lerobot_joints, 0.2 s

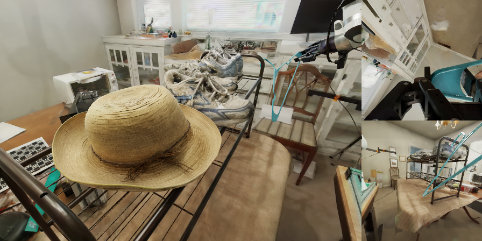R joints -29 12 -40 -116 95 141 -145, 357 -625 347, 78 -39 -49, 16 88 -45, 42. Camera 390 515 550, 45 -73 -52, -86 -51 -2
{"j1.pos": -28.9, "j2.pos": 12.0, "j3.pos": -40.0, "j4.pos": -116.2, "j5.pos": 95.2, "j6.pos": 140.6, "j7.pos": -144.8, "grip.pos": 49}

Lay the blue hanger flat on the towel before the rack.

{"j1.pos": -26.9, "j2.pos": 7.7, "j3.pos": -40.8, "j4.pos": -121.0, "j5.pos": 88.5, "j6.pos": 147.7, "j7.pos": -142.5, "grip.pos": 2}
